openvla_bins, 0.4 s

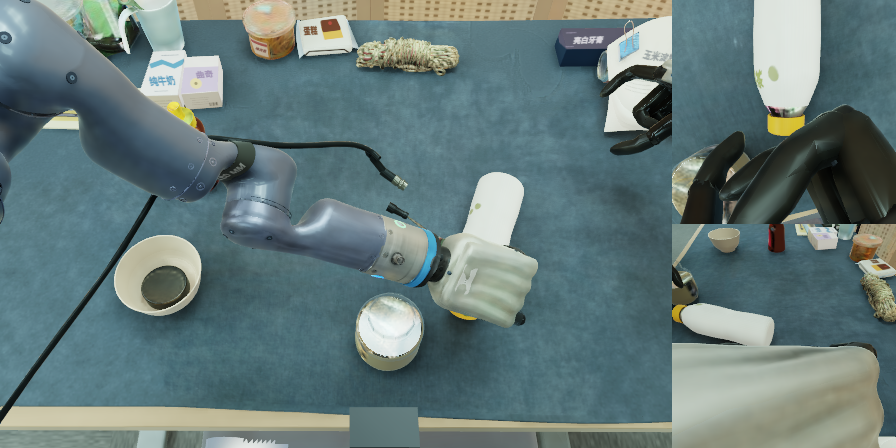R 360 -132 723, -84 20 50, 10 -85 51, 86, tips -17 75 137, -23 148 142, -35 75 101, -46 77 80, -64 76 77. L 164 83 674, 6 29 96, 93 33 -16, 65, tips 5 82 134, 17 139 147, 28 73 100, 37 82 77, 52 86 66. Camera 706, -4 -52 -85

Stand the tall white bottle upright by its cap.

128 128 128 128 128 128 238 128 128 128 128 128 128 128 128 128 128 128 128 128 128 128 129 137 147 128 128 128 188 128 128 128 128 128 128 128 128 128 128 128 128 128 128 128
